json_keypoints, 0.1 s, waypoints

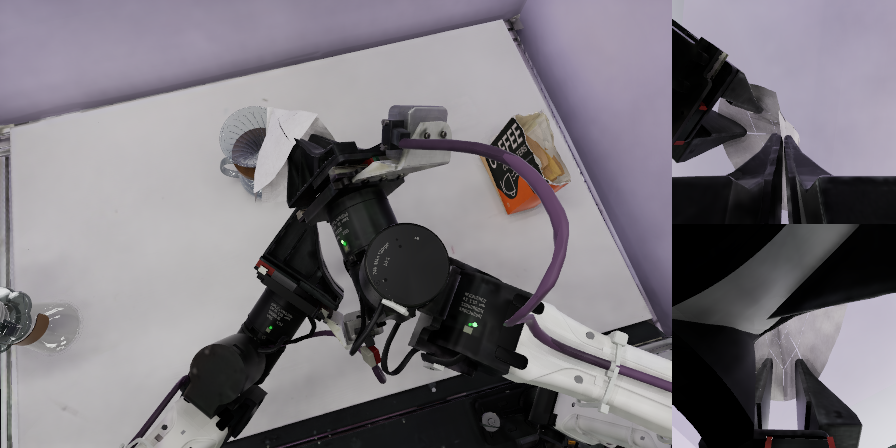R 362 -29 388, 99 10 3, -11 86 49, 21. L 312 -16 322, 61 -73 31, 33 -12 -94, 0. Camera 138 -3 781, 31 -8 -95, -25 -97 0
{"right": {"points": [243.2, -41.7, 383.8, 364.7, -47.0, 377.7, 360.3, -11.6, 397.7]}, "left": {"points": [238.5, 71.7, 285.7, 314.9, -17.3, 312.8, 308.2, -14.9, 332.0]}}

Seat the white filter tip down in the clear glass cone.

{"right": {"points": [245.3, -40.7, 382.0, 366.7, -47.7, 375.5, 362.7, -11.0, 395.7]}, "left": {"points": [240.2, 71.2, 284.6, 315.9, -18.5, 311.4, 309.5, -16.1, 330.2]}}
